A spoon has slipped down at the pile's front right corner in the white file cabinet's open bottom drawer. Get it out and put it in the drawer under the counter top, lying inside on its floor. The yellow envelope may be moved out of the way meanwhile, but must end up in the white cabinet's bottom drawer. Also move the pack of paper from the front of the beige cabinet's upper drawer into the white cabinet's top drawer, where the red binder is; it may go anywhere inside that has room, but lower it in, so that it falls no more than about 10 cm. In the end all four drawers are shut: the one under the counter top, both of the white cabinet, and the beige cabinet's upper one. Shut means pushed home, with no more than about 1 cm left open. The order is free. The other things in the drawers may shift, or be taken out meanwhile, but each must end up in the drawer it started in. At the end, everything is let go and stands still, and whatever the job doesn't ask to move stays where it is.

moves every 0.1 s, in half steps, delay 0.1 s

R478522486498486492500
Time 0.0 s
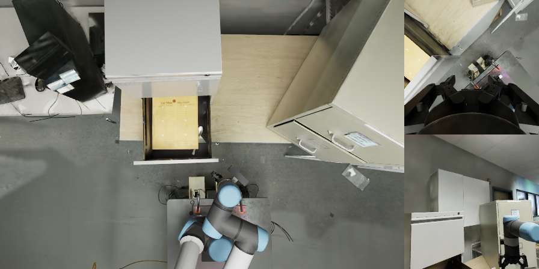C586 R524793213503600503572500430085

R455546474499472483500
R425582465496454472500
R413598465495446466500
R406614470493442465490
R406616477493444465490
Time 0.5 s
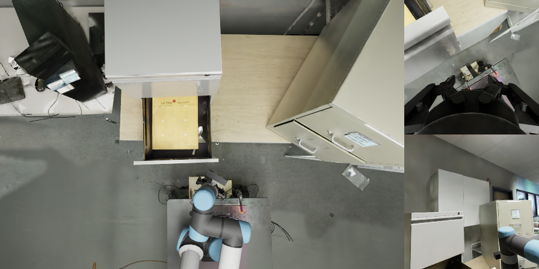C586 R511807207520598504587484454085

R405620486493448465484
R407622491492450464493
R411624499492452464488
R412624504492452464494
R413624512493454465488
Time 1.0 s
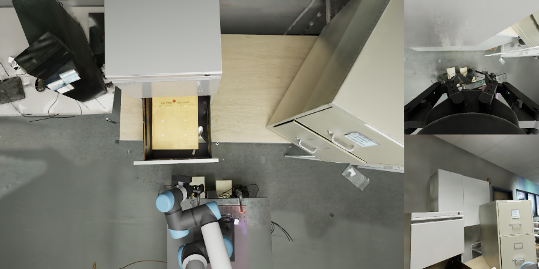C586 R490834206543589512590458492066

R413624514493456465493
R416626518496456465488
R417624524497456463494
R418622529499456464489
R416622532499458464494
